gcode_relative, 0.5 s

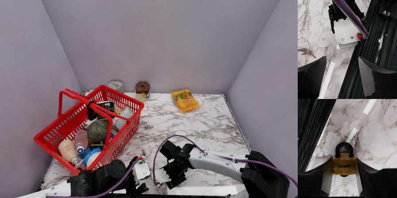R 146 -87 27, -21 29 -93, 84 54 -3, 44. L 105 47 154, 29 -82 -49, -94 -33 0, 68. Camera -79 30 826, 70 1 -72, 2 -100 1

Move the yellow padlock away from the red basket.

T1 G91 G1 X0.4 Y0.1 Z-4.7 A0.2 B-0.1 C-0.3 S63.7
T2 G91 G1 X0.0 Y0.0 Z0.0 A0.0 B0.0 C0.0 S67.4
